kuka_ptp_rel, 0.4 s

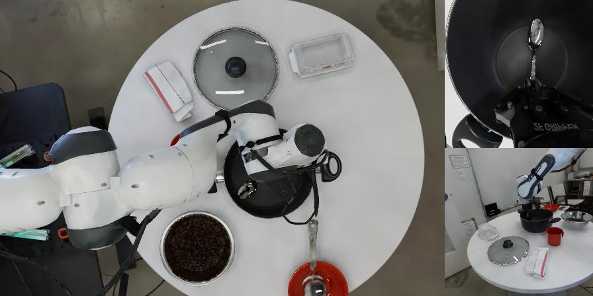R joints -8 68 7 -66 -15 127 -29, 719 -54 37, -11 -7 -99, -56 83 0, 14. Camera 547 -76 1386, 2 7 -100, 98 -22 1

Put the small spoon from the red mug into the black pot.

PTP_REL {A1 0.11, A2 -0.10, A3 -0.21, A4 -0.11, A5 0.28, A6 0.03, A7 -0.08}
GRIP(0.2)
